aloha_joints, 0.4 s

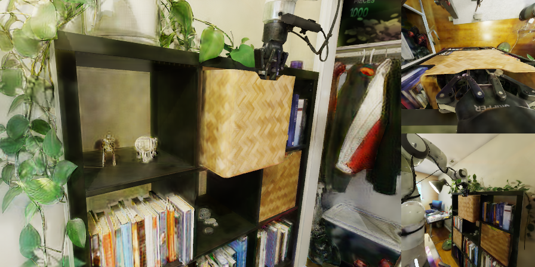R joints -4 -14 13 -113 0 106 12, 510 82 300, 10 -4 -99, 5 100 -3, 45. Camera 75 690 257, 77 -60 -19, -61 -79 3
[-0.066, -0.246, 0.226, -1.977, -0.009, 1.858, 0.206, 0.50]

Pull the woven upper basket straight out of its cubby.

[-0.066, -0.261, 0.226, -1.993, -0.005, 1.860, 0.204, 0.51]
